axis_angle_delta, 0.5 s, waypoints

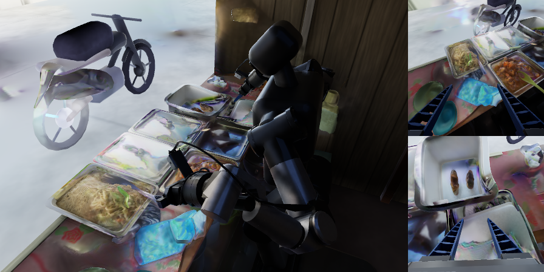R 325 -491 154, 57 -9 -81, -19 -98 -2, 57. L 247 405 290, 75 -32 -57, -42 -91 -4, 101. Camera -99 923 926, 34 -74 -58, -91 -41 0

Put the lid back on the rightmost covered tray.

right position: -13.3 -4.2 0.1; rotation: 0.13 -0.01 -0.99 5.4; gripper: 5.8
